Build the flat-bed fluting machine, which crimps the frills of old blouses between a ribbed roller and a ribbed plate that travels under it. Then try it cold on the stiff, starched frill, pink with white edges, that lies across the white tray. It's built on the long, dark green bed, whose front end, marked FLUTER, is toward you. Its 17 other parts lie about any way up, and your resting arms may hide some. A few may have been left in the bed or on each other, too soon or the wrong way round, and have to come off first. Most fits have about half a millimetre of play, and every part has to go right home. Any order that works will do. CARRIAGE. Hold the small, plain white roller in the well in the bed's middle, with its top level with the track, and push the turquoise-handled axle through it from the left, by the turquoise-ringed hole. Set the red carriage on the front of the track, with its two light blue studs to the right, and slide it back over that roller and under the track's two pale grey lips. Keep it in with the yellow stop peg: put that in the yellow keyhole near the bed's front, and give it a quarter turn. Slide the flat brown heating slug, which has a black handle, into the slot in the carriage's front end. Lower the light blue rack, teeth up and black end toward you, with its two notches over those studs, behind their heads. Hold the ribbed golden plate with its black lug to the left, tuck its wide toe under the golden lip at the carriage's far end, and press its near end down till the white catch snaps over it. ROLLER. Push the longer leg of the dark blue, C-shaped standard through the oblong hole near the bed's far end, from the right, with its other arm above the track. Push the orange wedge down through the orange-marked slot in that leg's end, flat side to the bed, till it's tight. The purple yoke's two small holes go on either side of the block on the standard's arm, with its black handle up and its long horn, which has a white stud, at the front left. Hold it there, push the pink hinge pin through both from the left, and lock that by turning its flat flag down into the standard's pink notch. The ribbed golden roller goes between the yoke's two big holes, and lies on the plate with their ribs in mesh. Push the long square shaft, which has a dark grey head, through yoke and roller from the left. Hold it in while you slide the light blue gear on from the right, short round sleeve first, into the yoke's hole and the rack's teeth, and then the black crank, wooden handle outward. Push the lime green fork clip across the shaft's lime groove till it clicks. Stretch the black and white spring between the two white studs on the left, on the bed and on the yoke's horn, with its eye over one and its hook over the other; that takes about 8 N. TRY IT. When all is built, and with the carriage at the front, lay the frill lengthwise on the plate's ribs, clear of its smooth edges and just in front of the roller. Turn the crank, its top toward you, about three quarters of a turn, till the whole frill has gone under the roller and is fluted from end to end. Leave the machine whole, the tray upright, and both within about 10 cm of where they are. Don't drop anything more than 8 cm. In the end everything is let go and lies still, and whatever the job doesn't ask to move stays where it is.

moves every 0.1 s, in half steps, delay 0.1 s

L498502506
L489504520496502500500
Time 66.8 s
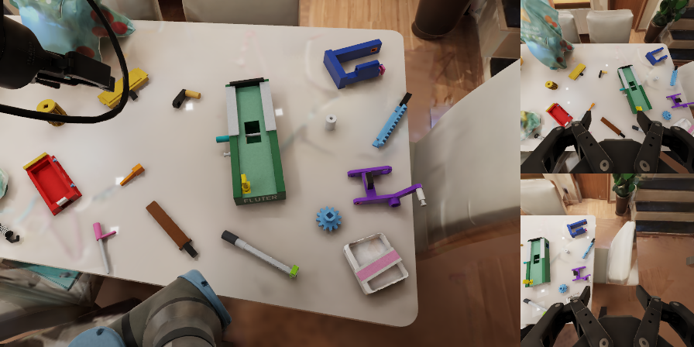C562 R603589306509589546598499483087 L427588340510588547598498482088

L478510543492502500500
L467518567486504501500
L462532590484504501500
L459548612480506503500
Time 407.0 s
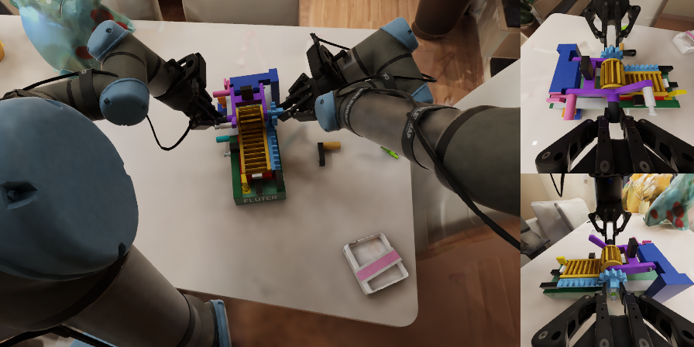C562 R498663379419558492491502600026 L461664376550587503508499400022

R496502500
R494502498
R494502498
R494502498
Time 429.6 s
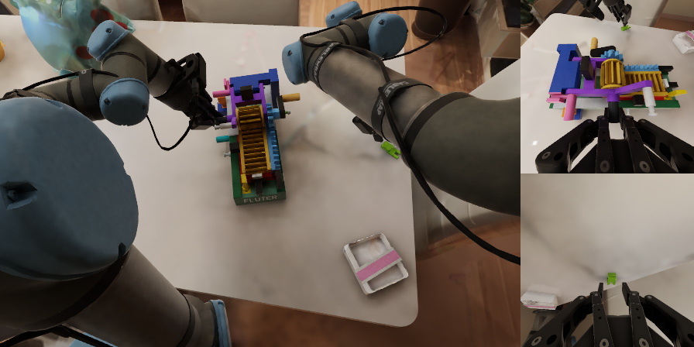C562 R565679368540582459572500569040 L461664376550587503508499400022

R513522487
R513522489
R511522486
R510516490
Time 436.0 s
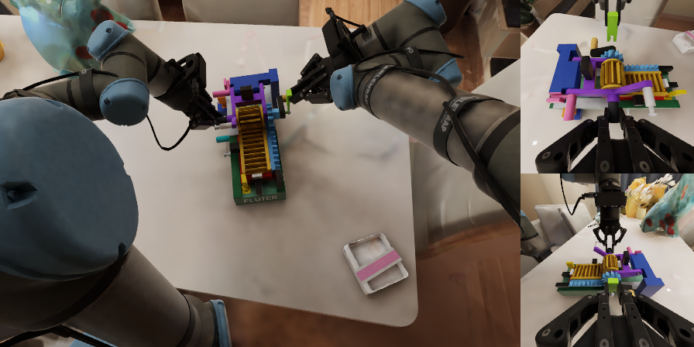C562 R505649379419558493491500600019 L461664376550587503508499400022

hold
R498504500
R496508500
R494512500
R492514498
R494514498
R496514498
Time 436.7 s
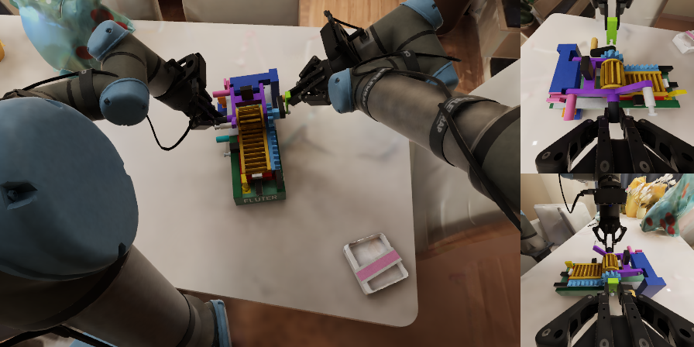C562 R504650379419558493492500600019 L461664376550587503508499400022

R500508500
R500508500
R500508500
R500510500
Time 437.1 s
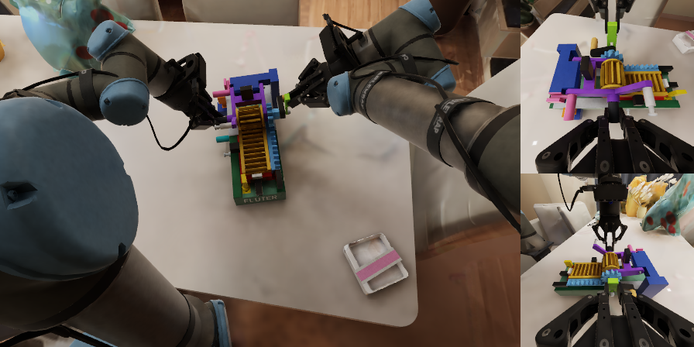C562 R504652379419558493492500600019 L461664376550587503508499400022

R500510500
R500508500
R500508500
R502506498
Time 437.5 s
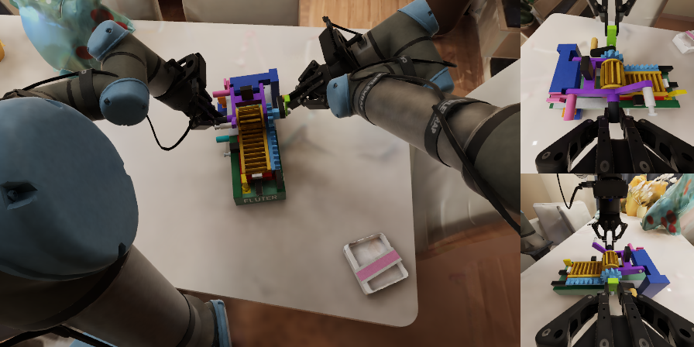C562 R503654379419558493492500600019 L461664376550587503508499400022

R502506498
R500506500
R500506500
R500508500
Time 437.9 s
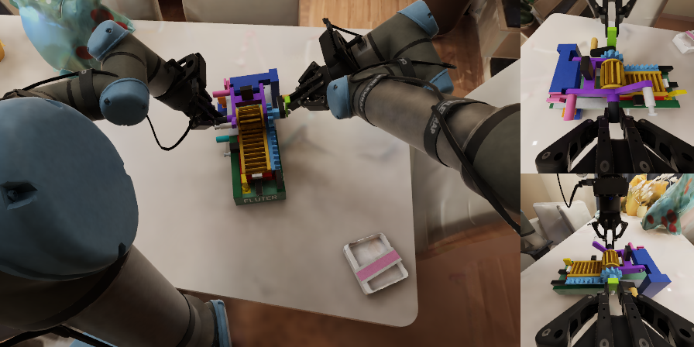C562 R504655379419558493492500600019 L461664376550587503508499400022

R500506500
R500508500
R500506500
R500506500
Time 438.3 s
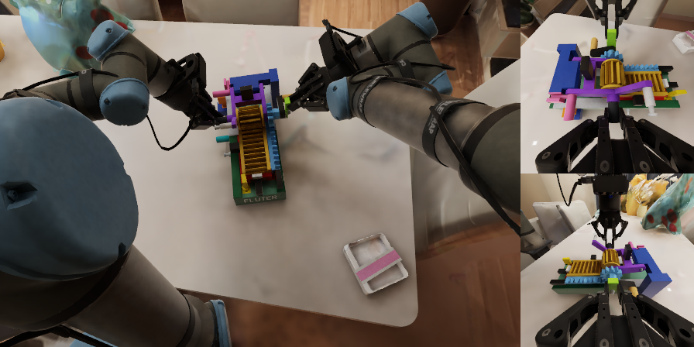C562 R504656379419558493492500600019 L461664376550587503508499400022

R500506498
R500508498
R500506498
hold
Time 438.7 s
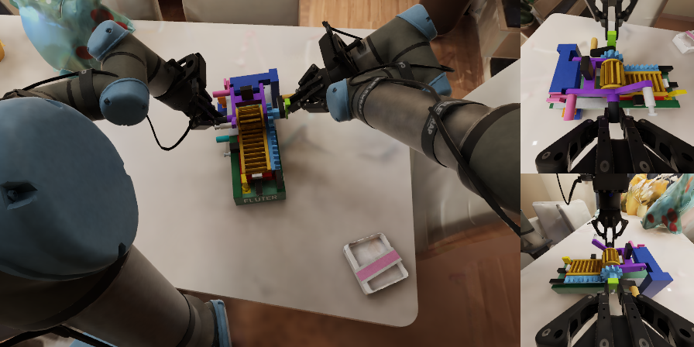C562 R504657379419558493492499600019 L461664376550587503508499400022

hold
hold
R500502500500500500521 L500498500500500500517
R500502500500500500521 L500498500500500500517
R502502500500500500521 L500498500500500500517
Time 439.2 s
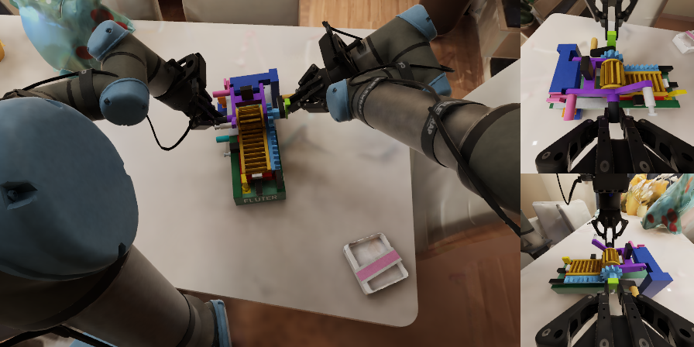C562 R504657379419558493491499600024 L461664376550587503508499400025

R502500500500500500511 L500498502500500500511
R510492500 L494488502
R520486501 L488478499
R526478503 L484472499
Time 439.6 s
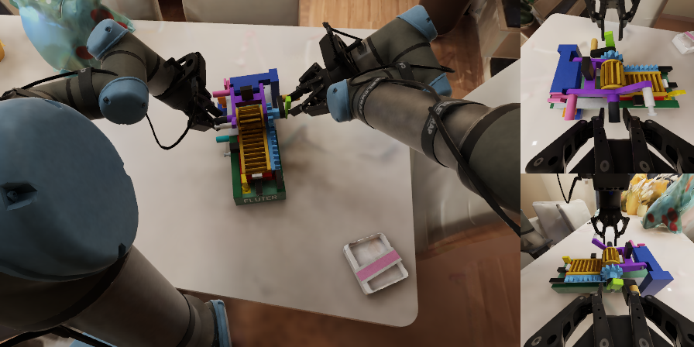C562 R505657379419559493492500600040 L460662376550587503508499400039

R526474505 L482472499
R524472505 L482472499
R526474503 L482472499
R516480503 L488482499
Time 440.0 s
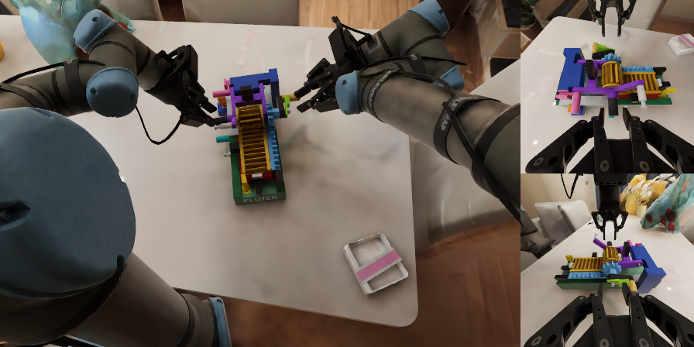C562 R509654380419559493492500600040 L458657376550587503508499400039

R508488502 L494492500
R500492502
R500492502
R500494500
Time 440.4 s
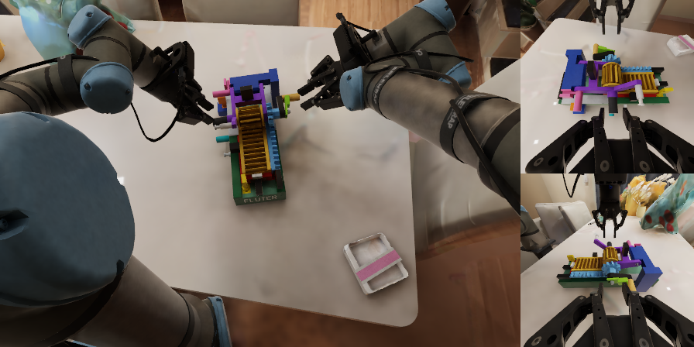C562 R511653380419559493492500600040 L457656376550587503508499400039

R500496500
hold
hold
hold
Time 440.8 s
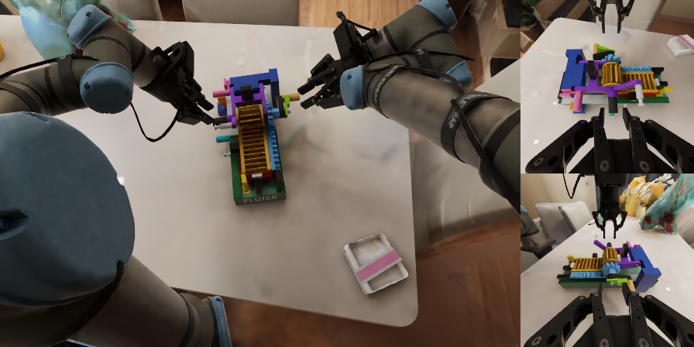C562 R511652380419558493491499600040 L456656376550587503508499400039

L478504495498490502500
L421512476498464506500
L358520452495432512500
L323528428495412514500
L337528423495414512500
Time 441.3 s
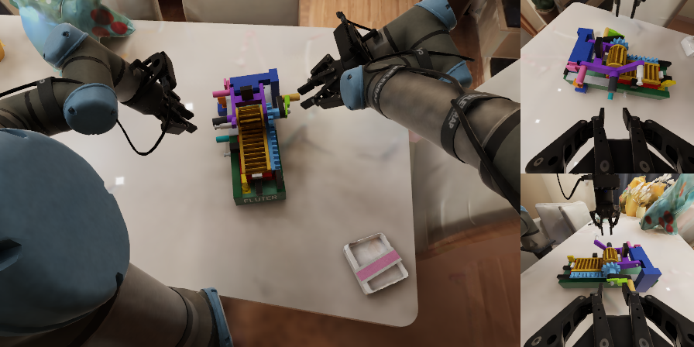C562 R511652380419558493491499600040 L441658371544589514534498406039

L387524439498436508500
L447510470500468504500
L486504493500492500500
hold
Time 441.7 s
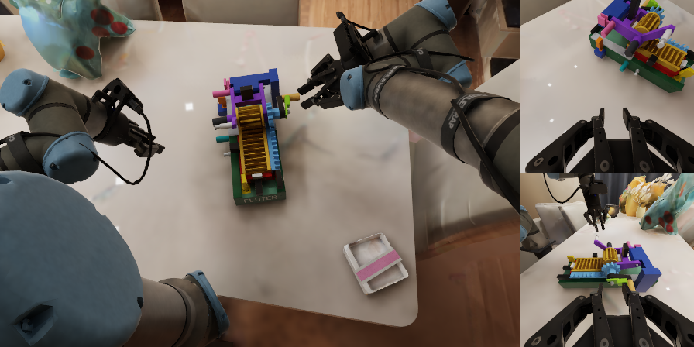C562 R511652380419558493491499600040 L422662361532591526564499423039

hold
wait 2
L492502502500496500500
L468508505500486502500
L432518507500468504500
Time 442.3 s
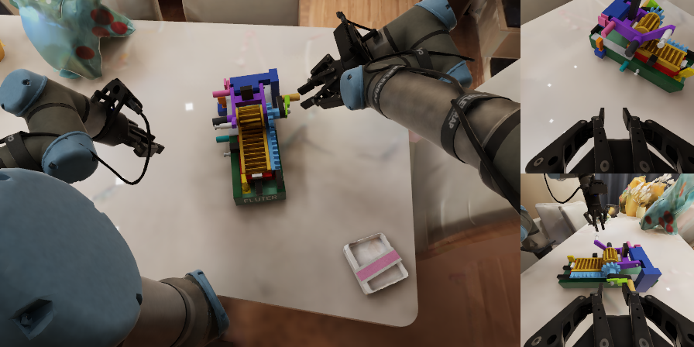C562 R511652380419558493491499600040 L422662361533591526564498423039

L394532505498452504500
L362540500500436504500
L334544491500424506500
L315544474502414506500
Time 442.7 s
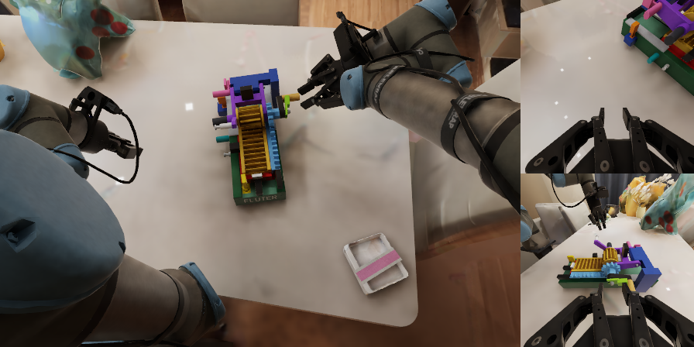C562 R511652380419558493491499600040 L402667362521592534585500448039

L304542457504408504500
L301540437508402504500
L303536419510398504500
L312530400512398505500
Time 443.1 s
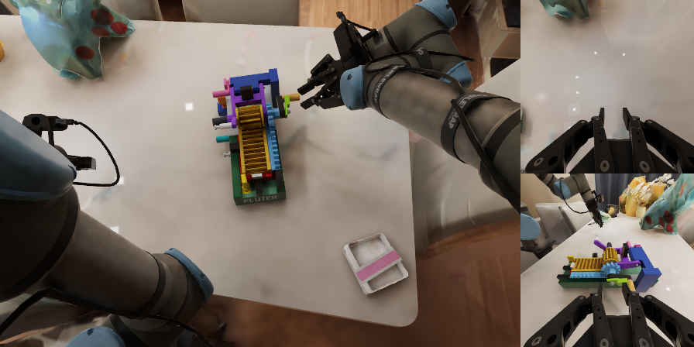C562 R511652380419558493491499600040 L371673356499591541600504495039

L327524386514402505500
L347518379516408505500
L371512380516416505500
L395508387516426505500
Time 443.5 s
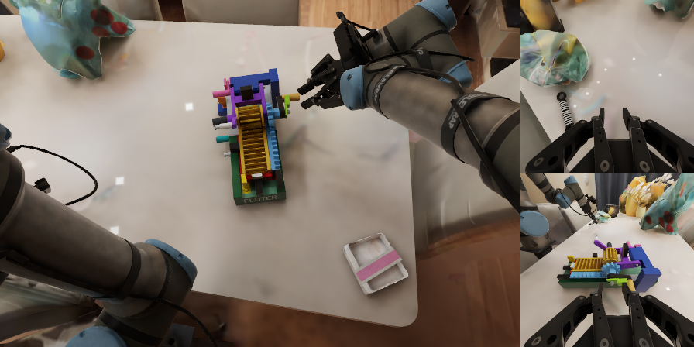C562 R511652380419558493491499600040 L336678334467586538580504560039

L420504402514438507500
L443504423512454505500
L466502450506472502500
L485502477502488500500
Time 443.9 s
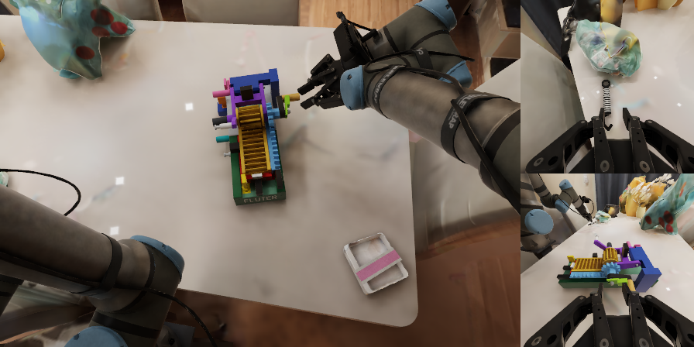C562 R511652380419558493491499600040 L323679319452582531555501584039

L498500496
hold
hold
hold
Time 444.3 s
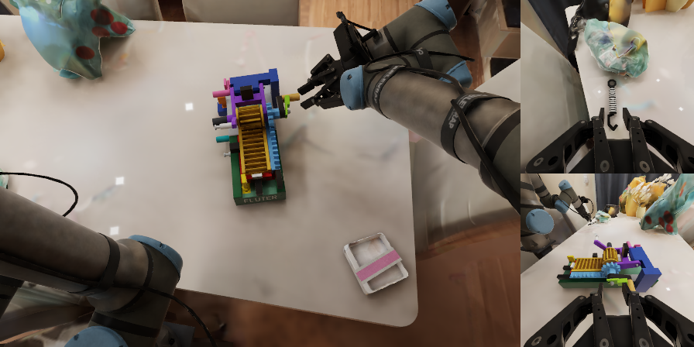C562 R511652380419558493491499600040 L321679316451582529550500586039

hold
L494510504
L488518507
L486522509
L488522507
L488524507
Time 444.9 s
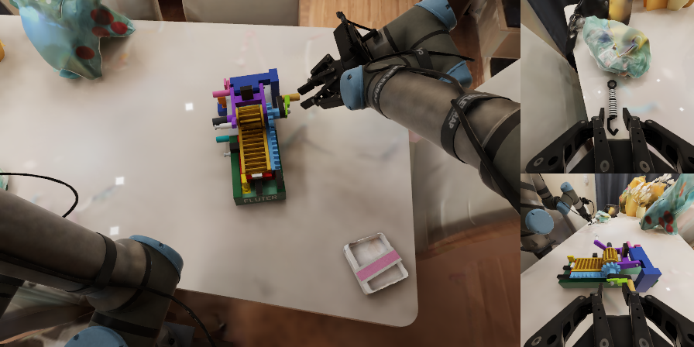C562 R511652380419558493491499600040 L319682317451582529550500586039

L490518506
L490516506
L490516506
L490520508
